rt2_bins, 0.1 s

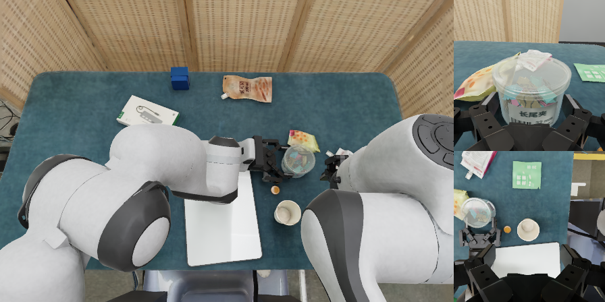R 334 -251 304, 1 -1 -100, -100 -3 -1, 85. L 508 -242 36, 5 -96 -28, -100 -5 0, 82. Camera 218 -25 869, 36 -1 -93, 3 -100 2

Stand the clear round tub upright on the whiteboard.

0 128 128 128 128 128 128 0 128 128 136 128 128 128 76
